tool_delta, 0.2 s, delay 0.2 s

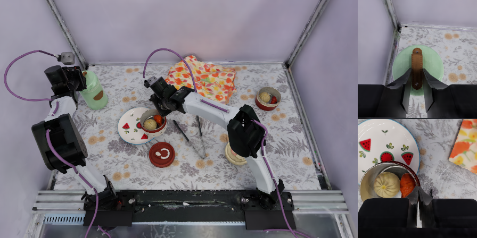R -92 821 541, -41 77 48, 76 0 65, 2. L -442 738 660, -6 34 94, 100 -1 7, 20. Camera 937, -1 86 52, 100 2 0

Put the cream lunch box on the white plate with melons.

R529482508507504492498 L491502500499496499480
